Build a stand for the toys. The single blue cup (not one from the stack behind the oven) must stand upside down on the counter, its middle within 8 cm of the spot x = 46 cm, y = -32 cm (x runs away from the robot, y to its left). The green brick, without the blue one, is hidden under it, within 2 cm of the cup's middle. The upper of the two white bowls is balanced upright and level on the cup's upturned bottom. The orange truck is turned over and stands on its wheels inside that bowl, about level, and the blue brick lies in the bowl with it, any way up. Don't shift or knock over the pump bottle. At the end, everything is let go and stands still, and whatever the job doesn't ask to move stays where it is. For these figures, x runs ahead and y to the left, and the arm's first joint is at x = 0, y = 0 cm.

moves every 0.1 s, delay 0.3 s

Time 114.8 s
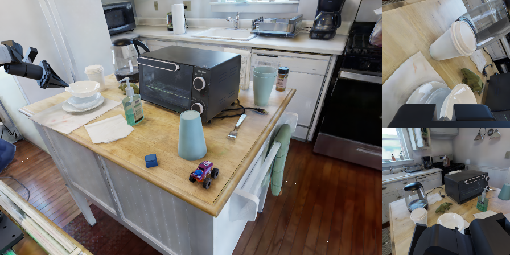C533 R357583468552552568570428501001

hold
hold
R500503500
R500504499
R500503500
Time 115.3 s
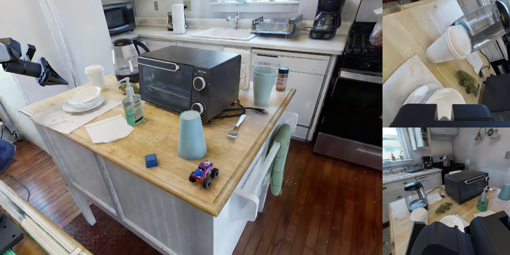C533 R357581469552550569569428500000

R504503496500500505514
R509503494501499508506
R516502487502498515508
R526493482504498521500
R537482477507497530514
R541478475509497536506
R539483471509495539513
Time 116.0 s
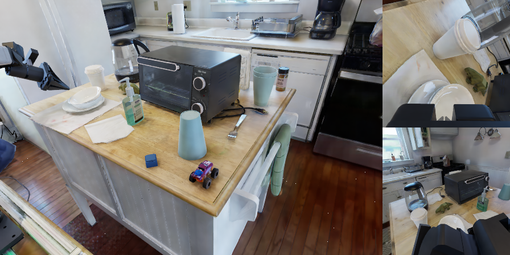C533 R359586466547555569574433503006

R534490470508493540508
R525498470506491538511
R518500472505490535505
R509499477505490530508
R504496480504491527500
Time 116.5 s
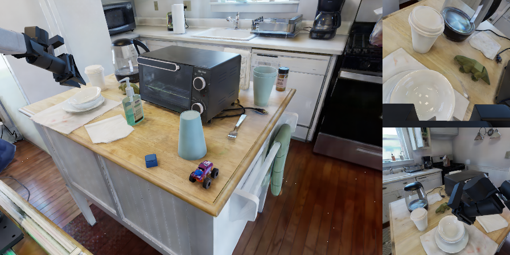C533 R381579456523562575595469496026

R498494484504492521505
R497493486504494516500
R493493489503495511500
R493493492502497507500
R494494493502498504500
